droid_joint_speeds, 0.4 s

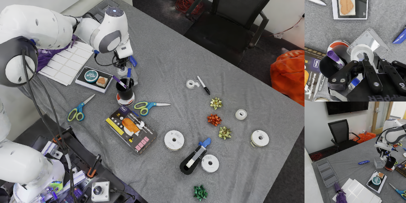R joints 25 25 -17 -112 11 135 73, 602 99 155, -3 1 -100, 95 30 -2, 19. Camera 193 -443 1052, 35 29 -89, 64 -77 0

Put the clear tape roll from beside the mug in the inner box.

[0.00, 0.00, 0.00, 0.00, 0.00, 0.00, 0.00, 1.00]
